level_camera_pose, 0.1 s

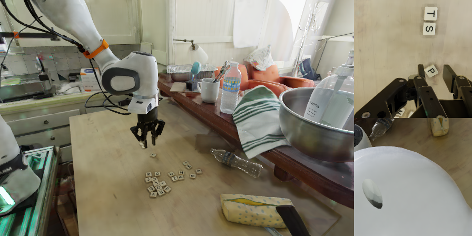R -105 420 600, 0 100 -1, 85 0 53, 32. Camera 472, 1 45 89, 100 -1 0
R474605400500600499585500553032

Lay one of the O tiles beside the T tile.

R484604387500600500582500558032
